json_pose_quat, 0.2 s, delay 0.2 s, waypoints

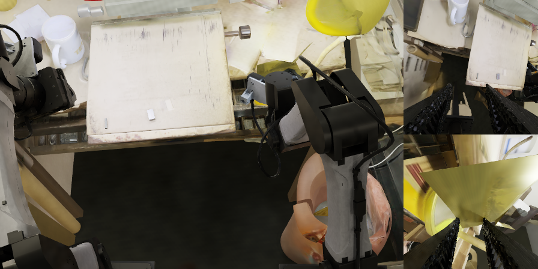R 492 -179 -7, 88 -25 -41, 40 -7 91, 42. L 273 288 235, 46 -11 -88, 26 -93 26, 59. Camera -114 7 854, 46 3 -89, 2 -100 -2
{"right": {"position": [0.492, -0.179, -0.007], "rotation": [0.442, 0.657, 0.521, 0.318], "gripper": 0.042}, "left": {"position": [0.273, 0.288, 0.235], "rotation": [0.096, 0.956, 0.160, 0.224], "gripper": 0.059}}

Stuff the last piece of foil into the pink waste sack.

{"right": {"position": [0.498, -0.171, 0.003], "rotation": [0.445, 0.648, 0.512, 0.347]}, "left": {"position": [0.273, 0.286, 0.234], "rotation": [0.095, 0.957, 0.162, 0.223], "gripper": 0.060}}
